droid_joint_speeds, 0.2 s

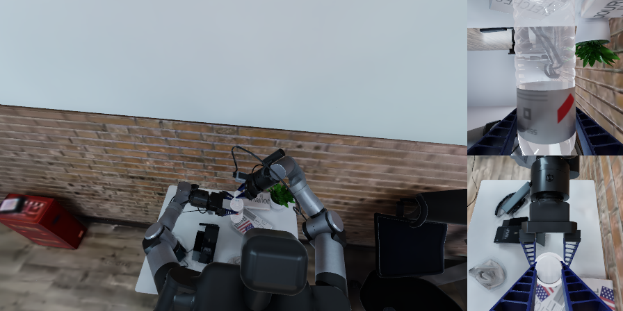R joints -85 -29 33 -67 -90 87 -131, 453 77 337, -4 66 -75, 100 5 0, 29. L joints -51 42 -33 -49 133 79 10, 454 75 216, 2 -95 -31, 100 2 0, 65. Camera -109 65 1265, 65 4 -76, 10 -100 3

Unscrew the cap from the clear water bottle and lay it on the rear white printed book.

[0.03, -0.06, 0.00, -0.03, 0.03, -0.05, 0.11, 1.00, -0.01, 0.00, 0.00, 0.01, 0.00, 0.00, 0.01, 0.76]
